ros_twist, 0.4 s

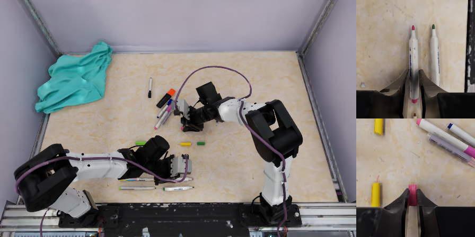R 330 -24 32, 2 77 -64, 100 -1 2, 11. L 131 14 23, -3 -69 -72, -100 1 3, 12. Camera -156 -26 969, 49 2 -87, 0 -100 -3

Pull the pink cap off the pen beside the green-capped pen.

right_twist: {linear: {x: 0.000, y: -0.002, z: -0.001}, angular: {x: 0.00, y: 0.00, z: 0.00}}
right_gripper: {position: 0.000}
left_twist: {linear: {x: 0.000, y: 0.001, z: -0.001}, angular: {x: 0.01, y: 0.00, z: 0.00}}
left_gripper: {position: 0.000}
